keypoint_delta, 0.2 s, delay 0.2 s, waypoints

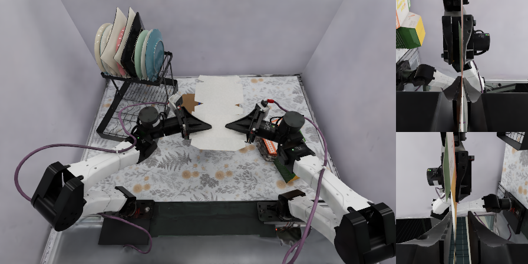R 92 563 358, -91 3 42, 1 100 -4, 19. L 20 556 358, 96 -1 28, -1 -100 1, 2. Camera 849, -2 86 52, 100 2 0

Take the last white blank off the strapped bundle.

R496495502501516501500480503 L500505497499504503499495503
